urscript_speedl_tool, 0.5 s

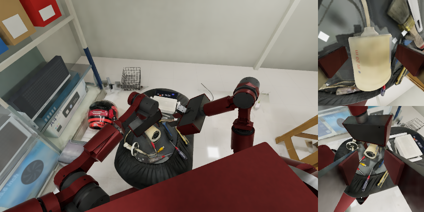R 75 519 381, -60 75 28, 43 0 90, 42. L -29 692 437, 19 97 14, 76 -24 60, 87. Base. Head -20 49. Camera 730, 2 75 66, 100 -2 0

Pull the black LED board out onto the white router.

speedl(in_tool([0.000, 0.000, 0.000, 0.00, 0.00, 0.00]), a=5) # right
rq_move(141) # right
speedl(in_tool([0.005, 0.002, -0.002, 0.00, 0.02, 0.00]), a=5) # left
rq_move(196) # left
set_base([0.000, 0.000, 0.000])
set_head([0.00, 0.00])
